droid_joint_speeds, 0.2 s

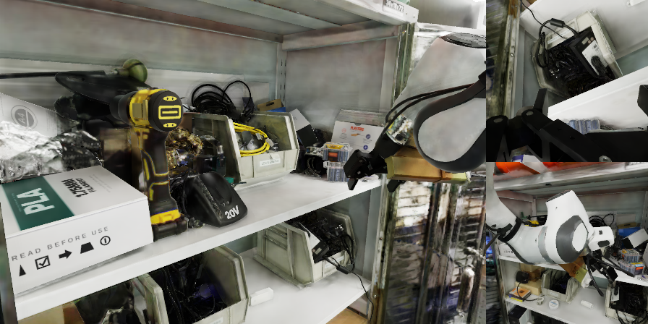R joints 5 -2 -15 -133 -20 167 29, 631 -110 342, 56 -17 -81, 37 93 6, 88. Camera 165 446 536, 87 -45 -20, -46 -89 2

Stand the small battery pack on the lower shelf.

[0.03, 0.30, 0.02, 0.74, -0.14, -0.46, 0.70, 0.00]
